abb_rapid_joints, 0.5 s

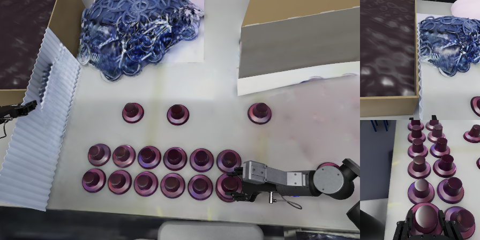R joints -5 55 -27 -118 18 19 48, 275 -59 84, 9 78 -62, 99 -12 0, 45. L joints 25 74 -25 -91 -74 44 -12, 469 526 193, 70 -10 -71, -2 -99 12, 32. Camera 124 -2 860, 40 11 -91, 4 -99 -10
T_ROB_R: MoveAbsJ [-4.5,55.3,-26.6,-117.9,17.8,19.0,47.7], vmax, fine, tool0;
T_ROB_R: g_MoveTo 45.1;
T_ROB_L: MoveAbsJ [25.3,73.6,-25.4,-91.0,-74.1,44.3,-11.6], vmax, fine, tool0;
T_ROB_L: g_MoveTo 32.2;

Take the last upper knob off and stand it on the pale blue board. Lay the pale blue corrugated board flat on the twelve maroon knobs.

T_ROB_R: MoveAbsJ [-4.1,55.9,-25.7,-119.5,18.8,20.8,48.0], vmax, fine, tool0;
T_ROB_R: g_MoveTo 0.0;
T_ROB_L: MoveAbsJ [25.3,73.4,-25.7,-91.1,-73.9,44.4,-11.4], vmax, fine, tool0;
T_ROB_L: g_MoveTo 0.0;
